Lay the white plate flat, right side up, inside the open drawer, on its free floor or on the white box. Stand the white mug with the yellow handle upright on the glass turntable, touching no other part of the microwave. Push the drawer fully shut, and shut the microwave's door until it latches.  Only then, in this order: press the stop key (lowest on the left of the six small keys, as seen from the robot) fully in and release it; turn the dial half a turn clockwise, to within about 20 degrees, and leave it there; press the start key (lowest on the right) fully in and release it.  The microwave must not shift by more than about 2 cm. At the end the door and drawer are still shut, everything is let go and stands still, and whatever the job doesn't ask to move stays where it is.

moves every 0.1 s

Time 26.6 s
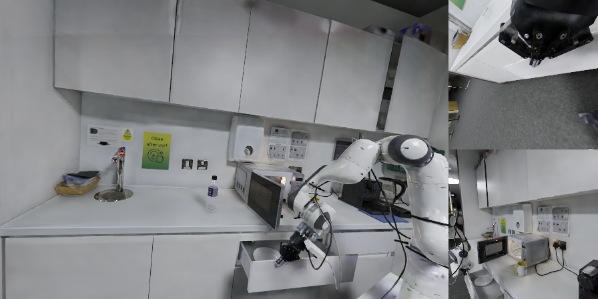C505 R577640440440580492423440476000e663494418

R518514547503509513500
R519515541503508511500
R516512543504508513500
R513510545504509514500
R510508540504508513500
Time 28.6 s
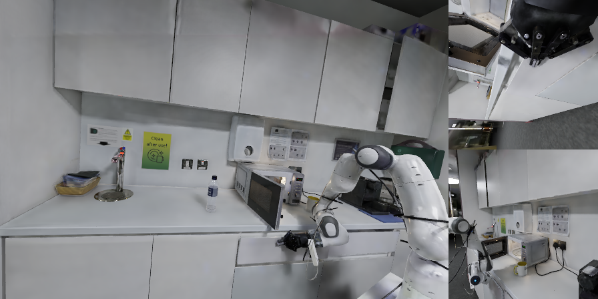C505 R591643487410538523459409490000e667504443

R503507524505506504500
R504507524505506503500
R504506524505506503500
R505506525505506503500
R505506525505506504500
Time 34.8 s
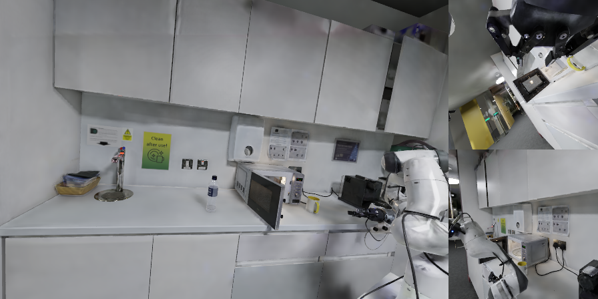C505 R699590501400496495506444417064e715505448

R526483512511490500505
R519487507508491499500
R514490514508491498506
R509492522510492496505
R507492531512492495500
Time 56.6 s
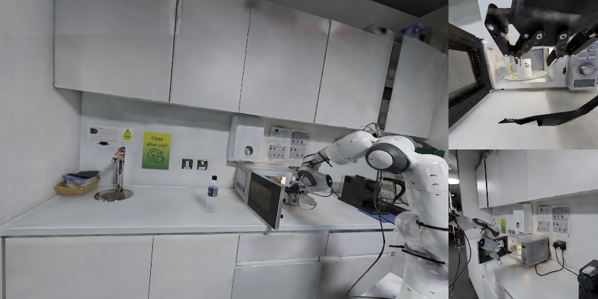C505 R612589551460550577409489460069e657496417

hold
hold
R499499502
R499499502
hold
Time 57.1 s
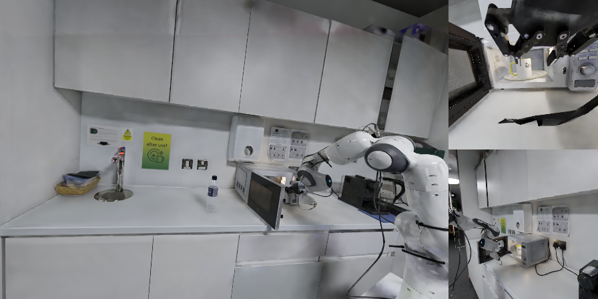C505 R612590551461550577409490460069e657497417

hold
hold
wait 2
R499500488498503503493
R497501478496505506493
R495502463494508510487
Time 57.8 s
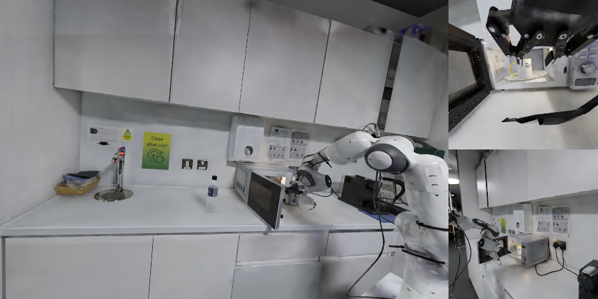C505 R611590550461550578408486463060e656497415

R496502451492509512492e506489466
R497502450492508512495e504491462
R498503446490509514492
R498506446490510515492
R501506451490511514492e495500453
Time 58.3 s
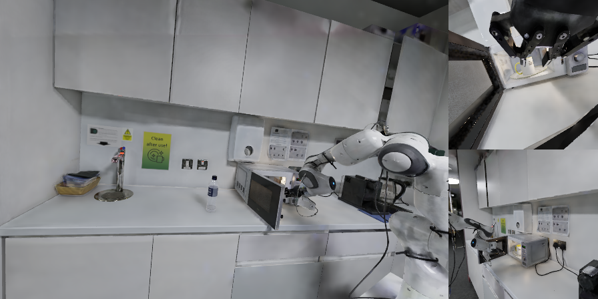C505 R608589535461551577408472472046e656495404

R501507451490512514490
R501505450491512514491
R501504454492512513495e492509448
R501503453492512514493
R502502452492513514492
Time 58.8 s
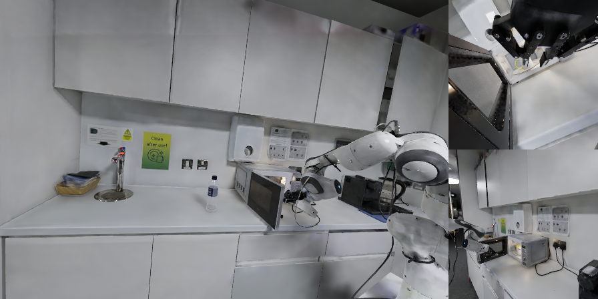C505 R604591516461553575412453487032e655496387

R503501455493512514494e499512448
R503501454492513514492
R503501452492513515492
R503500456492513514494e508513453
R503500454492513515491
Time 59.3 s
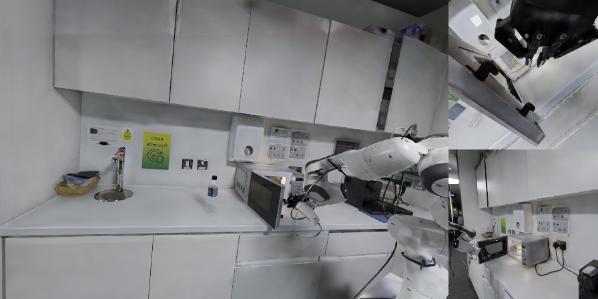C505 R602593500462555574420440504020e655500371

R503499453492513515491
R503499456493512514492
R501499455492512515492
R500499454492512516493
R500499457492512515494
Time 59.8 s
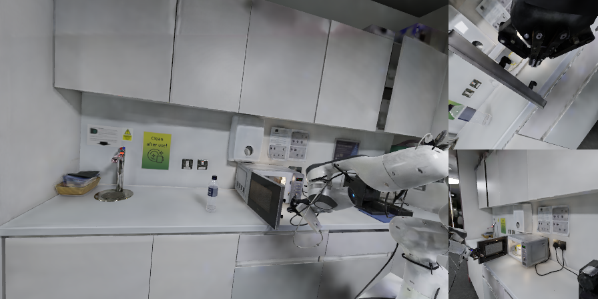C505 R599593485462556574430430517004e659504359

R492498460493511516495
R483498464493510517495
R477499466493509517500
R470499471494507516500
R463497476495506515500
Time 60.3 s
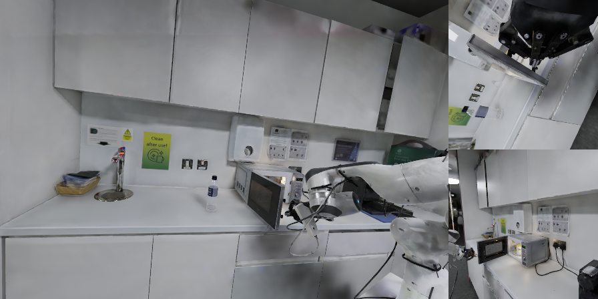C505 R589593471457554573447420528000e662509349

R459495480496506514500
R470495488496505511500
R468495496497505511500
R465496503496505511500e479515500
R461496505496505512500
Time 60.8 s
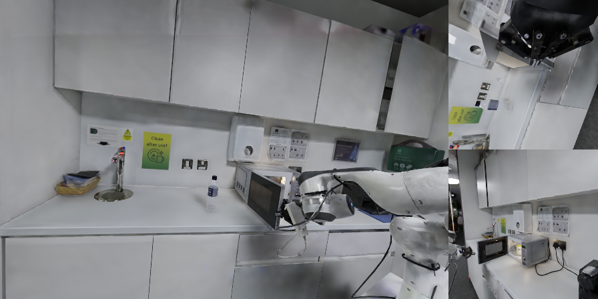C505 R576592466452551572458415532000e658514347

R474497520497505509500
R489497533498504507500
R500497540498504505500
R517497536497504504500
R529498527497504504500e500503497
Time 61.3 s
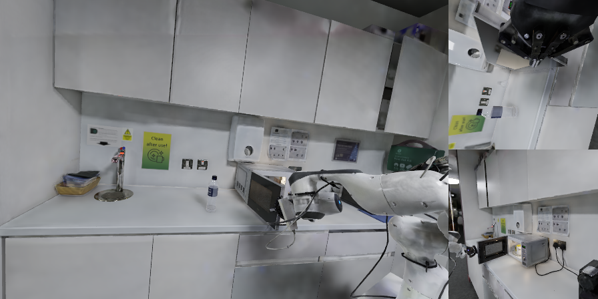C505 R573592477453548574464413533000e650518350

R538498518497504503500e508505488
R534499509497503503500
R536498508498503503500
R539497510498503504500
R544496514498504504500e509508485
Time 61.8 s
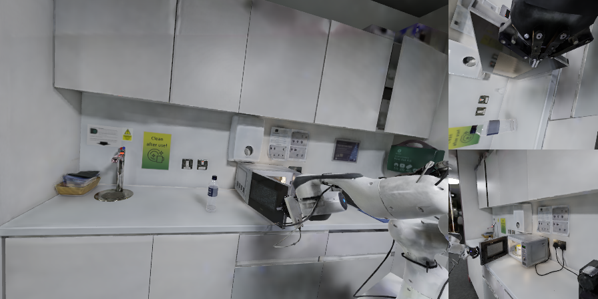C505 R584592484457549576465413536000e650520348

R536496511498503504500e508508486
R536497514498504504500
R537496516499504504500
R540496520499505504500
R533496516498504504500
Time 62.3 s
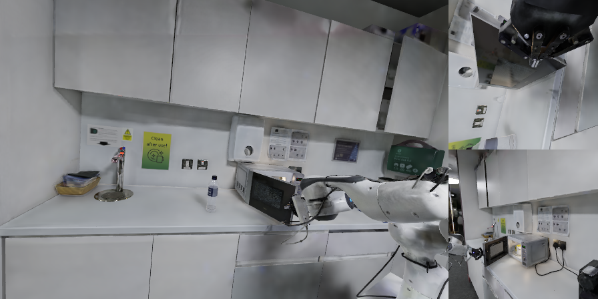C505 R599592492461548578468413538000e649523346

R533496521498505504500
R533497525498505504500e490506504
R536497530498506504500e486507508
R529497524498505504500
R529496526498505504500
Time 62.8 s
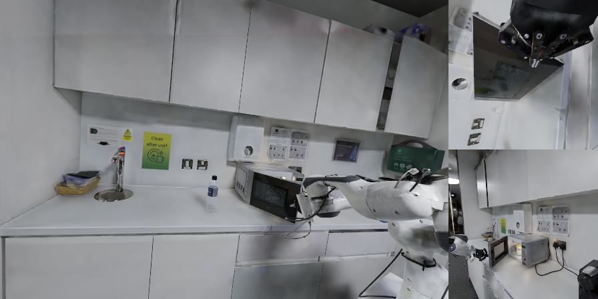C505 R610592502466548581471413540000e644525349

R528496528498505504500
R530496533498506505500e482505518
R524496526498505505500e485504514
R524496529499505504500
R522496531499505504500
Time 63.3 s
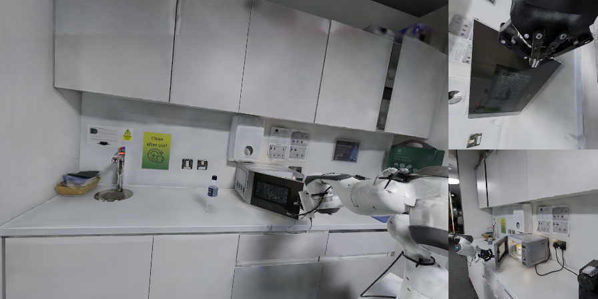C505 R620592513470548582475413542000e637527356

R522496537499506504500
R515496530499505504500
R514497533499505504500
R512498536499505504500
R513498541499505503500
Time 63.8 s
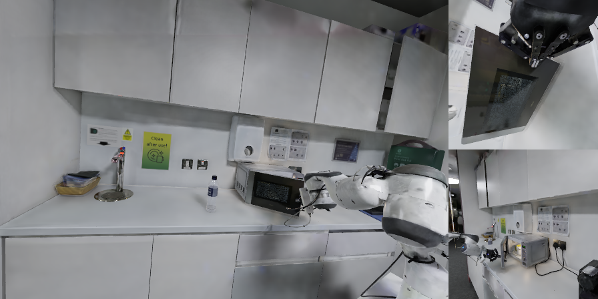C505 R627592525474547584479412543000e630529366

R509498533499504503500
R508498536499505503500
R506498538499505504500
R505498543499506504500
R504497535499505504500
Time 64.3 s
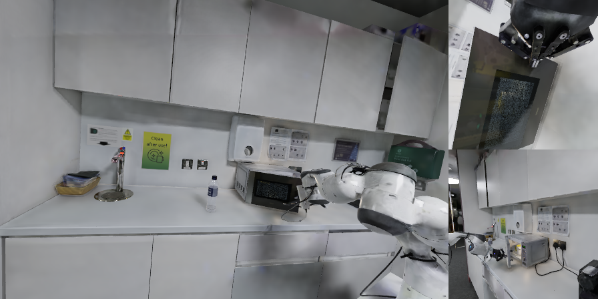C505 R631592539479547586482412544000e624530380

R503497538499505503500
R501496540499506503500
R500496545499507504500
R500495536500506503500
R500494539500506503500
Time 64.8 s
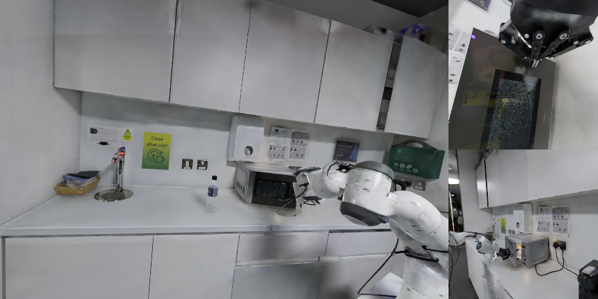C505 R633593554482548586485412546000e621532394

R498494540500507503500
R496494539500507503500
R496494536500506503500
R496493532501505503500
R496493527501504503500
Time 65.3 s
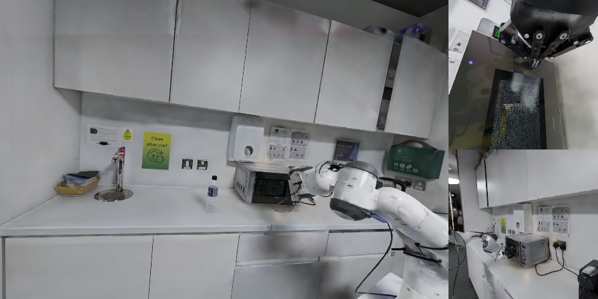C505 R632593566486548587488412547000e621534406

R495493524501504503500
R496493516501503502500
R495493518501503502500
R495493519501502502500
R495493520501502503500
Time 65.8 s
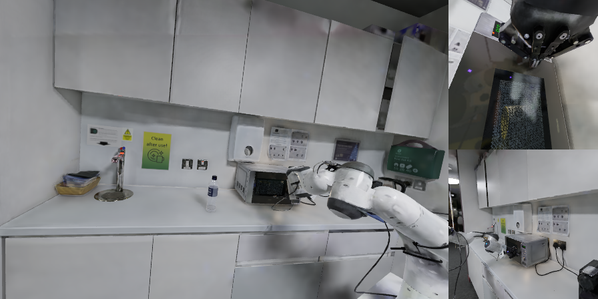C505 R632593569488548587488412547000e621535409

R495493518501501503500
R495493518500501503500
R495493519500501503500
R494493522501501503500
R494493524501501503500
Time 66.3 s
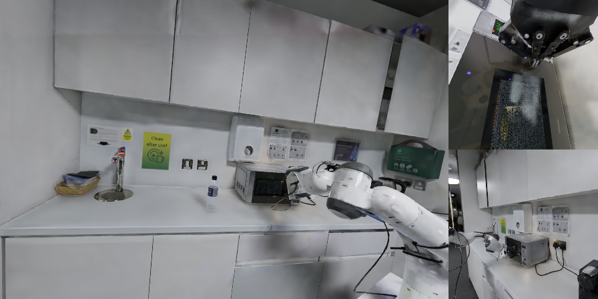C505 R631593571489548587488413547000e621535411

R494493524501501504500
R494493524501500504500
R494493524501500504500
R494493524501500504500
R494493524501500504500
R494493524501500504500
R494493524501500504500
R494493524501500504500
R498492513501500504500
R502492502501500504500
R511493490502502505500
R520493478504505505500
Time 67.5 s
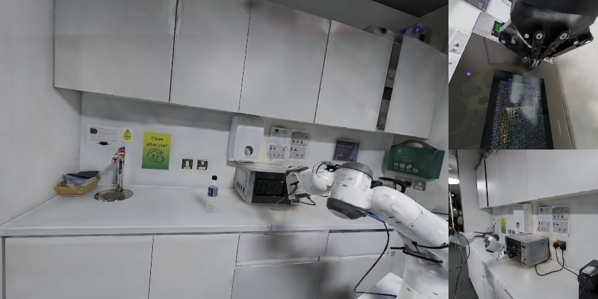C505 R633594570490548587490412547000e621536410

R524493472504505505500
R528493473507510506500
R531493477510514507500
R535493483512517507500
R535493487512518505500
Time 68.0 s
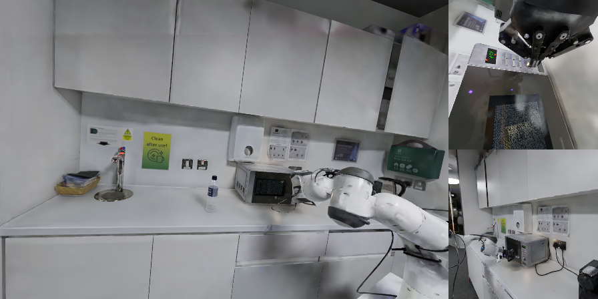C505 R644595563501541591503409541000e618541404

R527491491511514504500
R519490499509511504500e490542492
R512488505508509505500e492539497
R508487508507508505500
R503486510506506503500
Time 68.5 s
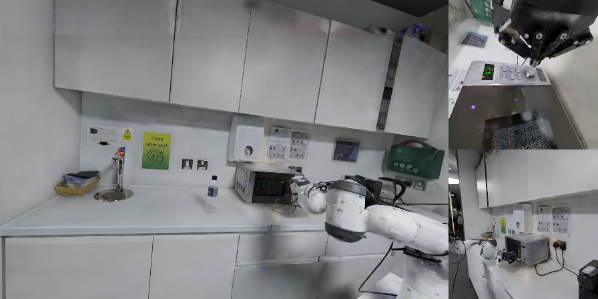C505 R651597564511534593509406533000e615553404

R499485512505504502500
R497486512503503503500e499512506
R497486512502502503500e500508507
R497487512502502503500
R497488510502501503500
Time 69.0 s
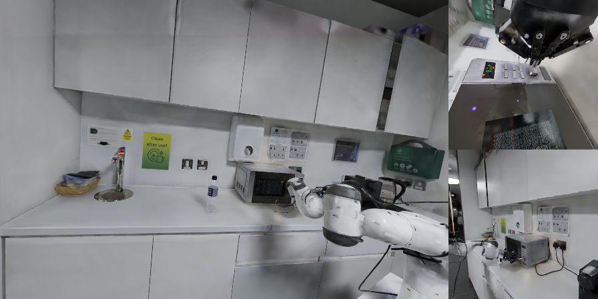C505 R651596567513533594510406532000e615558406

R497488507502501503500
R497488504502501503500
R496488502502501503500
R496488501502501503500
R497488501502501503500
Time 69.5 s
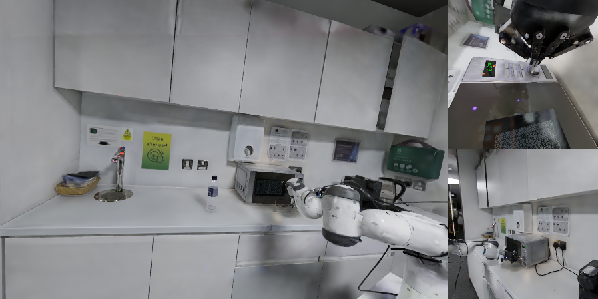C505 R650595569513532594510406531000e615559407

R498489501502501502500
R499492500
R499496499
R499499498
hold
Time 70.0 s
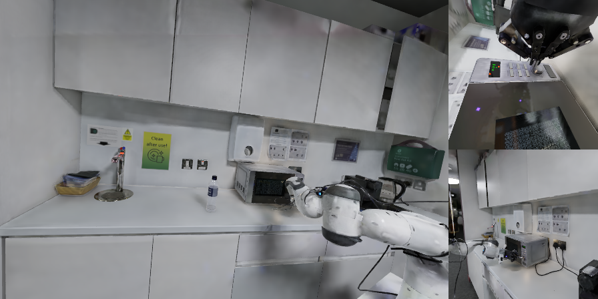C505 R650593569513531594512405530000e615559407

hold
hold
hold
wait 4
R499499504
R497498508
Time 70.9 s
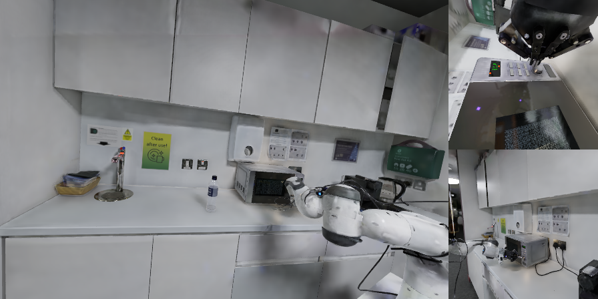C505 R650593569513531594512405529000e615559407

R496498509
R496499511
R497499514
R499500512
R499501513
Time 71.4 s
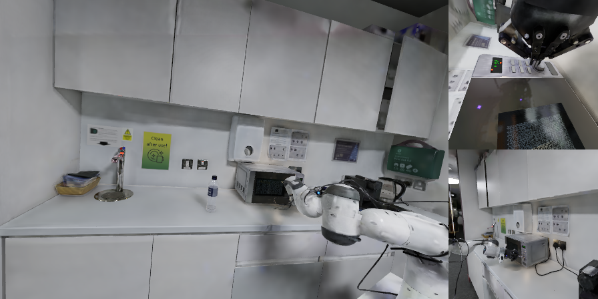C505 R648592571513531594511405529000e615559409

R499502513
R498502512
R498503512
R498504513
R498504511
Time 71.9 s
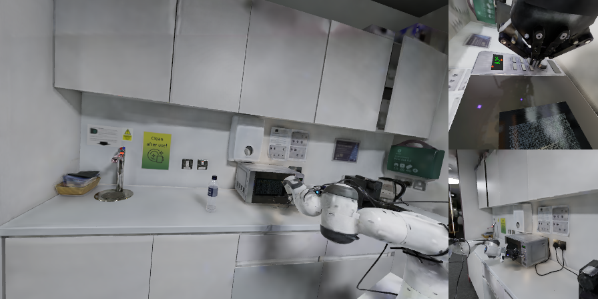C505 R648591573513530594511405529000e615559411

R499504509
R499504507
R499504507
R500504507
R499503507
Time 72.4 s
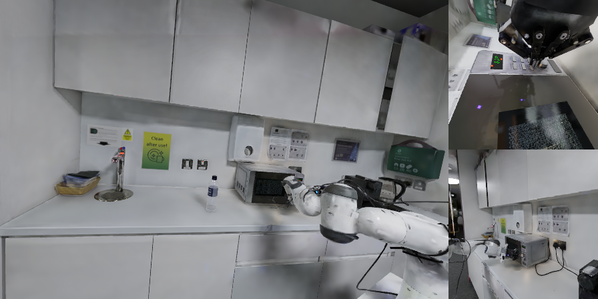C505 R648592574514530594511405529000e615559412

R499503507
R499503507
R499503506
R499503506
R501503496
R503503486
R506506479500503501514
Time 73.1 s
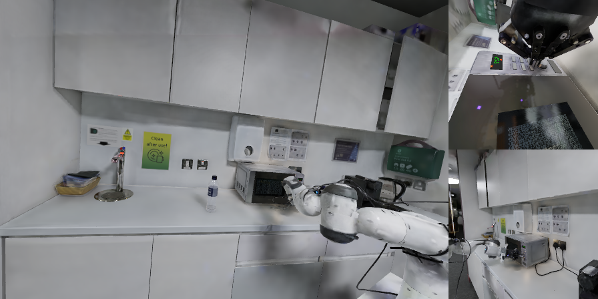C505 R648592573514530594511405529001e615559412

R508509473502506499510
R507514475506511498524e497522486
R506518480509514496515e498530497
R506519487511516494529
R506519493512516493519
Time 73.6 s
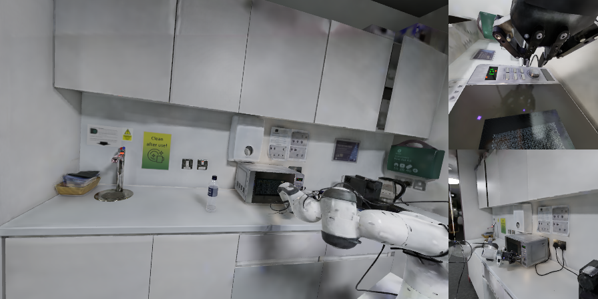C505 R650596565530523593510403520035e615563410

R506516503510513495518
R506513510508510496508
R505507516506507498507
R504504517504504499500
R502502515502502500500
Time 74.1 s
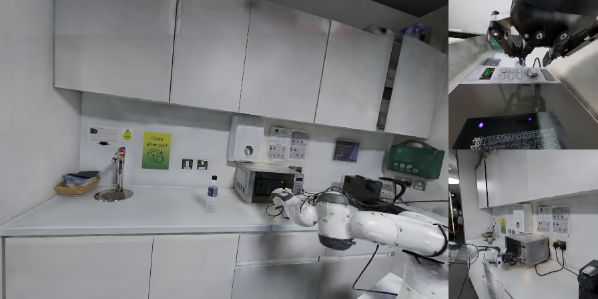C505 R651599568540514591508401512049e617569418

R501503510e504499515
R500504508e504498512
R499505507
R500506507
R500504507
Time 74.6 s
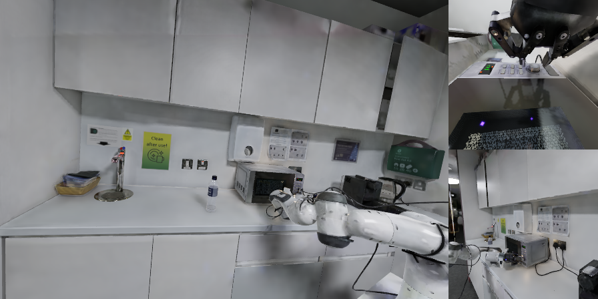C505 R650598572540512591506401510049e618570422

R501504504
R502504502
R502505500
R502506498
R503506498
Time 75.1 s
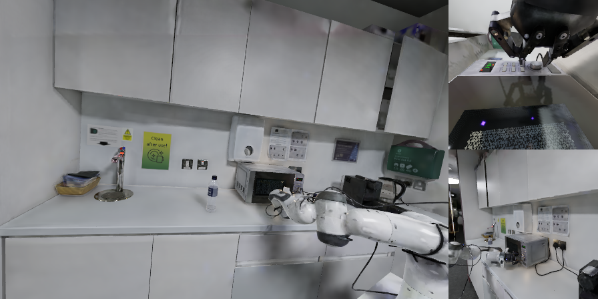C505 R650598573540511591507401509049e618570424

R503507498
R503505498
R503503499
R502501499
hold
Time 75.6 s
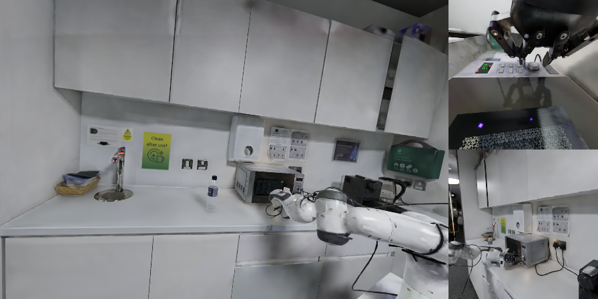C505 R651599573541513590508401511049e618569424

R501500499500501499460
R501500499500500499460
R500501500500500499460
R500501501500500500464
R500499501500500500471
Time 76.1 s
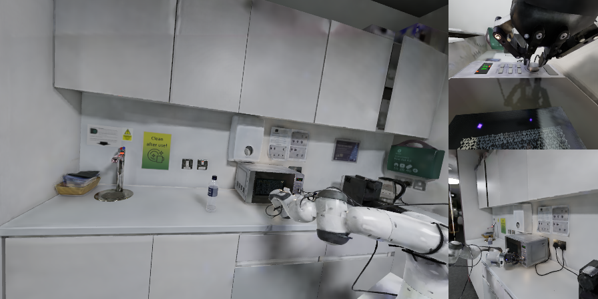C505 R651600573541513590508401511029e618568424

R500499501500500500471
R500499501500500500471
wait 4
R500499501499499507490
R500500501498499515490
R500500501497498523490
R500500501496497528490
R499501501496497531490
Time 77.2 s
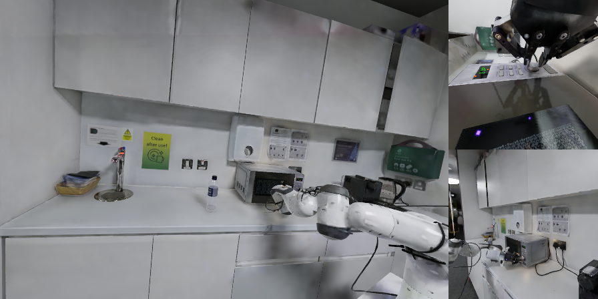C505 R651600573538522590523404514029e618561424

R499501502496497533490
R499501502497497533490
R499501502497497533490
R499501502497497533490
R498501502498497533490
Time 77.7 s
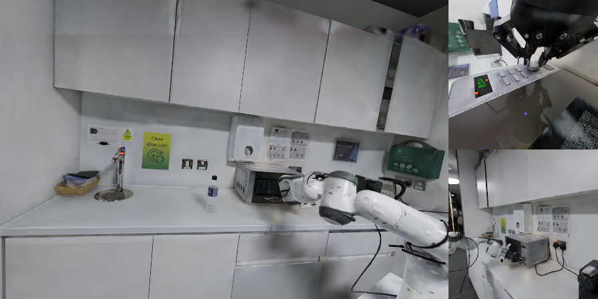C505 R651600573527537589553417519029e620546422

R498501502498498534490e509464494
R498501502498498534490
R498501502498498533490
R498501502498498532490
R498501502498499533490
